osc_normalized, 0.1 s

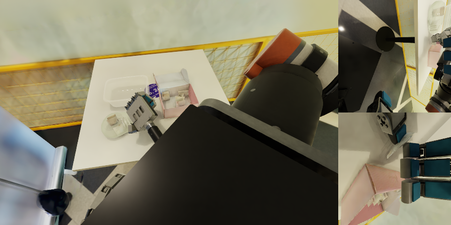R 504 -364 33, -1 -67 -74, -63 58 -52, 0, tips -98 -74 130, -82 -85 114, -50 -87 90, -26 -102 85. L 213 1 73, -7 -47 -88, 78 -57 25, 143, tips -105 37 147, -156 203 128, -126 220 127, -95 236 126. Base. Head -52 53. Camera 104 -52 690, 38 -47 -80, -79 -62 -1

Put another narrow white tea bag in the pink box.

[0.000, 0.000, 0.000, 0.000, 0.000, 0.000, 1.00, 0.000, 0.000, 0.000, 0.000, 0.000, 0.000, 0.000, 0.000, 0.000, 0.000, 0.000, 0.000, 0.000, 0.000, 0.000, 0.000, 0.000, 0.000, -0.99, 0.000, 0.000, 0.000, 0.000, 0.000, 0.000, 0.000, 0.000, 0.000, 0.000, 0.000, 0.000, 0.000, 0.000, 0.000, 0.000, 0.000]
